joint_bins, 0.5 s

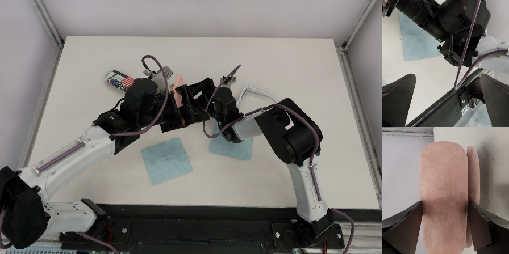R joints 35 126 62 50 -4 82, 438 67 79, 76 62 -20, -7 -23 -97, 58. L joints -37 71 52 -6 14 -49, 267 25 205, 53 -70 -49, -19 -66 73, 85. Camera -176 17 938, 49 2 -87, 3 -100 -1

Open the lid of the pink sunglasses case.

128 135 128 130 125 122 142 117 125 126 126 116 131 254
